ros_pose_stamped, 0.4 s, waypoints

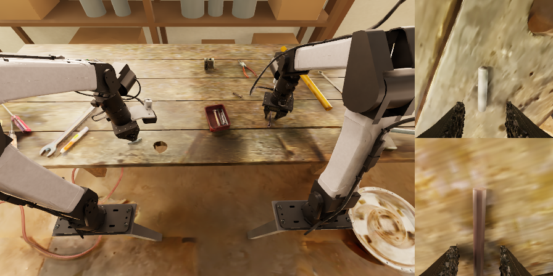R 357 -264 13, -1 0 -100, -32 -95 0, 34. L 258 245 45, -1 0 -100, -90 -44 1, 35. Camera -83 1 556, 54 -2 -84, -2 -100 1
right_pose: {position: {x: 0.3567, y: -0.2641, z: 0.0131}, orientation: {x: 0.987, y: -0.160, z: -0.006, w: 0.001}}
right_gripper: {position: 0.0342}
left_pose: {position: {x: 0.2581, y: 0.2452, z: 0.0454}, orientation: {x: 0.848, y: -0.530, z: -0.002, w: 0.002}}
left_gripper: {position: 0.0345}

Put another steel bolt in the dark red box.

right_pose: {position: {x: 0.3567, y: -0.2641, z: 0.0111}, orientation: {x: 0.988, y: -0.157, z: -0.009, w: 0.000}}
right_gripper: {position: 0.0000}
left_pose: {position: {x: 0.2581, y: 0.2452, z: 0.0454}, orientation: {x: 0.848, y: -0.530, z: -0.004, w: -0.002}}
left_gripper: {position: 0.0348}
